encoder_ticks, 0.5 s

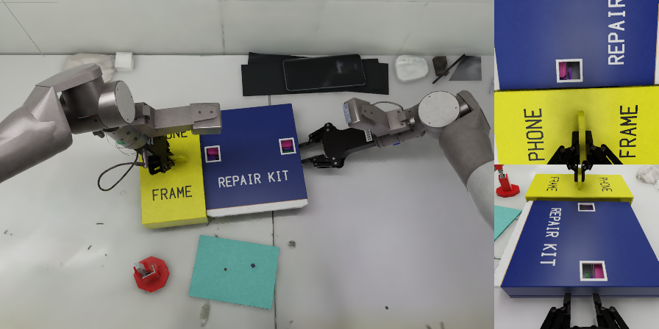R joints 65 33 -103 -37 63 -30 72, 476 -128 26, -10 86 -50, 99 11 0, 26. L joints -96 40 116 -91 -46 41 -44, 447 143 66, 3 -22 -97, -99 -12 -1, 7. Camera 149 -1 863, 34 -1 -94, 0 -100 1
2792,2419,873,1622,2766,1701,2869,26,961,2502,3365,1010,1527,2511,1546,7

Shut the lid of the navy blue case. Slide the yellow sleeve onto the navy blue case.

2793,2419,873,1621,2764,1703,2868,26,971,2471,3351,1020,1512,2532,1559,0
